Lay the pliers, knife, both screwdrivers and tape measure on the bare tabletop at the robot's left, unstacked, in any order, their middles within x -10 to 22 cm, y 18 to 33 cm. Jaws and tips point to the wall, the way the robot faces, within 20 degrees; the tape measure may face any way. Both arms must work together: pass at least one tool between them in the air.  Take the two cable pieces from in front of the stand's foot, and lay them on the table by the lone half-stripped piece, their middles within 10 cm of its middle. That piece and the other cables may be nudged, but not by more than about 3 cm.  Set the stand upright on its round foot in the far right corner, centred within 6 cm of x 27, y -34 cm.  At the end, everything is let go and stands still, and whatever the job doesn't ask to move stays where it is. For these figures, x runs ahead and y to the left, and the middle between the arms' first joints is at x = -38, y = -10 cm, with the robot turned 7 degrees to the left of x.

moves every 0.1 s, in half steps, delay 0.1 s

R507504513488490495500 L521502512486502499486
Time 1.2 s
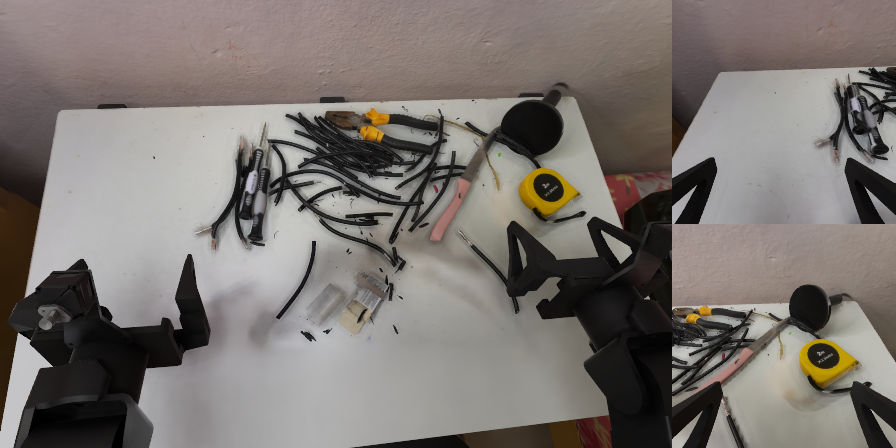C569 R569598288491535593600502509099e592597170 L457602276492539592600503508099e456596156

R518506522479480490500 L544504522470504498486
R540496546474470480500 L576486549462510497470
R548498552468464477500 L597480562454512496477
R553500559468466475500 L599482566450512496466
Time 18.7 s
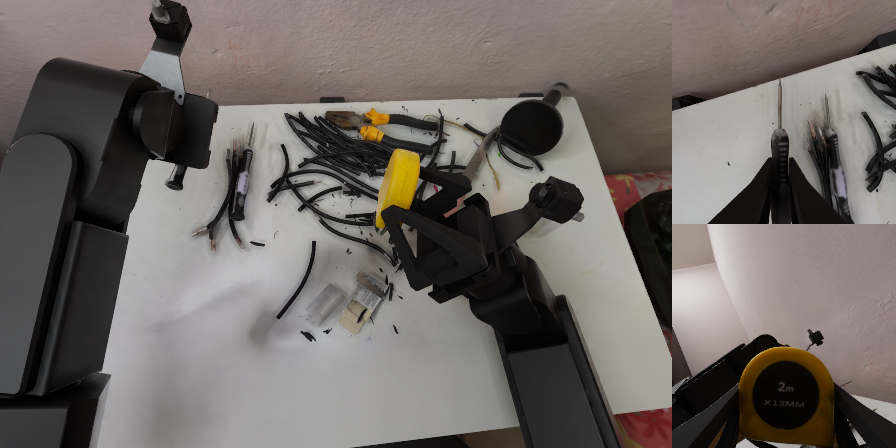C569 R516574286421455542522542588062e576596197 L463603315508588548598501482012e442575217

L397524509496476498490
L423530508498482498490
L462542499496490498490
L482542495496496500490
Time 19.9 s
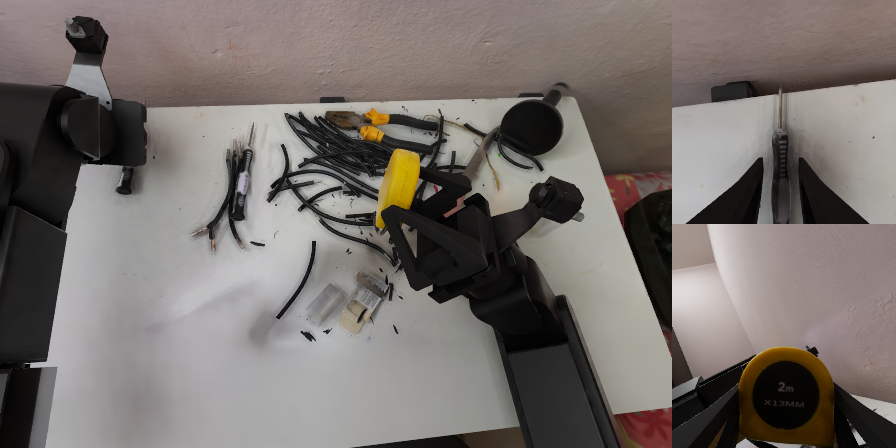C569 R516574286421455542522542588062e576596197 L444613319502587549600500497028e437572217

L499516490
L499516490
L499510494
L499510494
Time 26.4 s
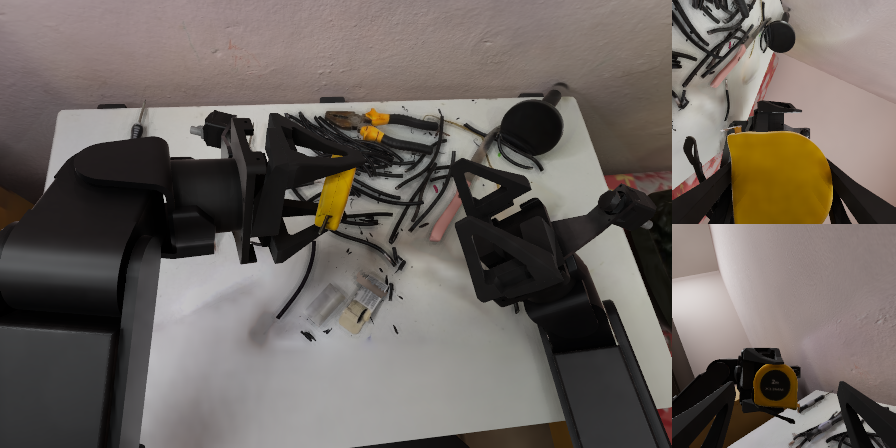C569 R534574285423452542522542588078e589594197 L506579286594526521516410540061e446584204

R612526554 L407520458523506556490
R625540565492502495500 L418520445524510554490
R633550563489504493500e584436573 L417528441522508554490
R629566569487506493500 L413538437518508554490e402448444
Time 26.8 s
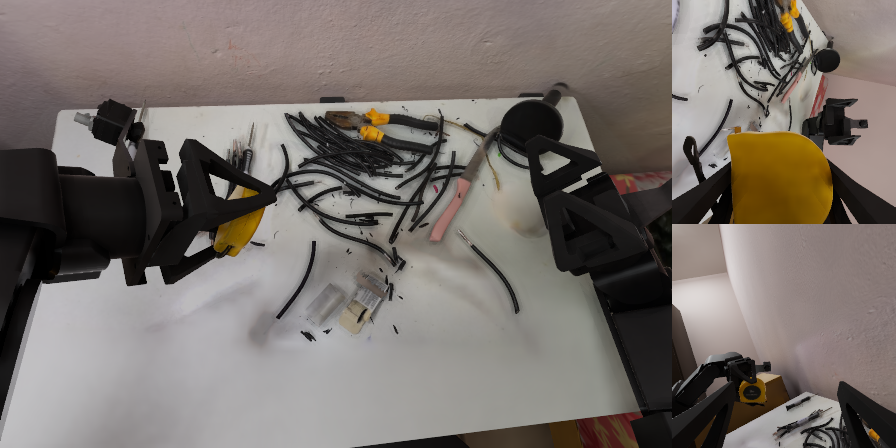C569 R554573293422449537520537591078e603587206 L486584280577558526552418526061e426576199

R500500500500500500500 L500500500500500500490
R500500500500500500500 L500500500500500500490
R507498515496506502500 L509502507508502505490
R500490500 L489502489503502506490
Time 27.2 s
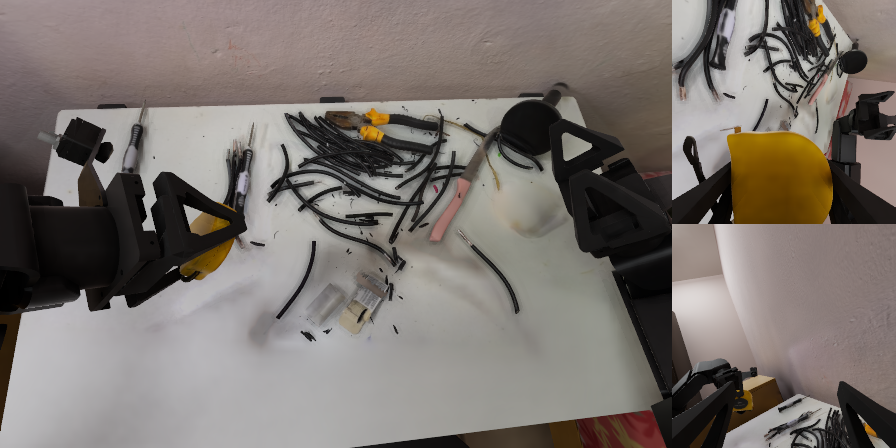C569 R558572297423450539522538590078e606584210 L481587277570565528561424522061e418573195

R496494498 L490496497
R498494498 L502496498
R496494498 L502496498
R498496498 L502496498
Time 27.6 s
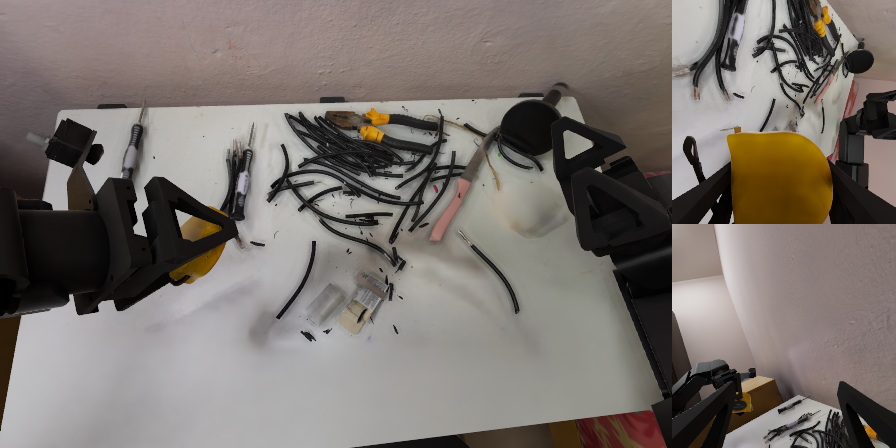C569 R558571297423450539522537590078e606584210 L479588276569567528563426522061e417571195

L502498498
hold
hold
hold
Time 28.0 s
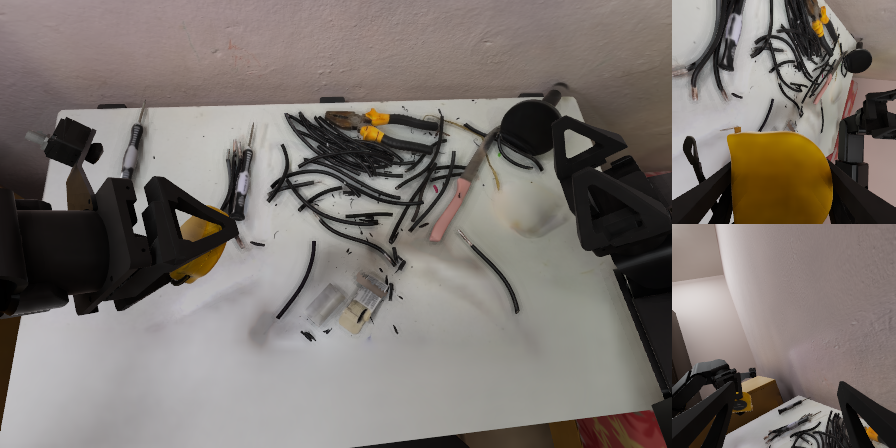C569 R558571296423450539522537591078e606584210 L479587276569567529563426521061e416571194

hold
hold
R512504505484500499500 L479508486503502514514
R523510510468502497500 L458516474508502527500
R526528496457496484494 L427528456512504543496
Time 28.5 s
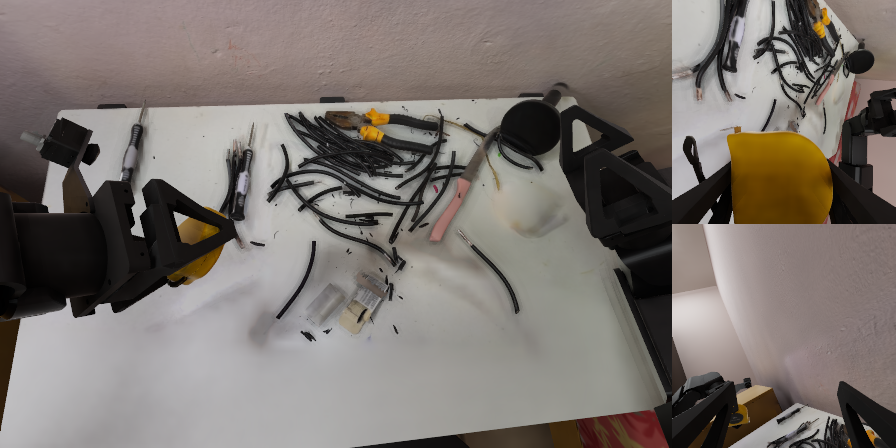C569 R560570300426451545523545586078e609584209 L477587275565569531567428519067e415570193

R540530499447500490494 L412538445514506553489
R534524497447498488493 L411542436513508555494
R532514497451498492500 L413540437513510555500
R530514501451498492494 L415540433511510555500
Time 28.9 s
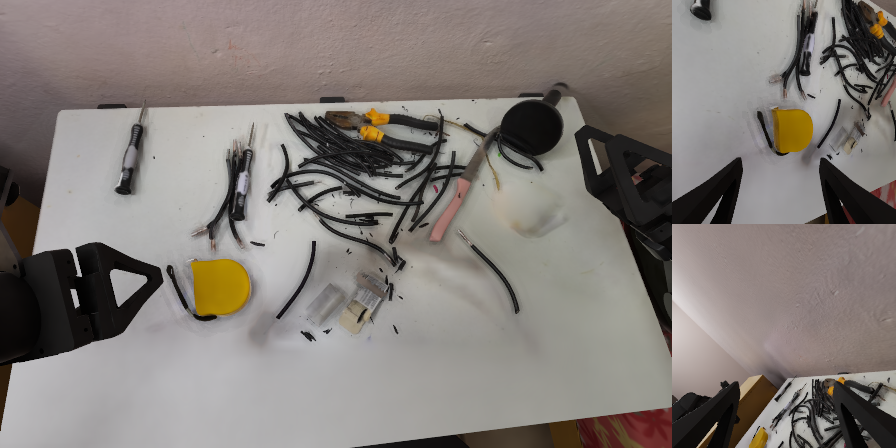C569 R570576303425477562528574561070e624578201 L458594267537584540589456510059e403561182

R532518505447500492500 L413540435511508555500
R529518508449500492494 L425542440510508549500
R529520512449500492500 L438544447508508545500
R530526527446502494494 L467554463502504524500
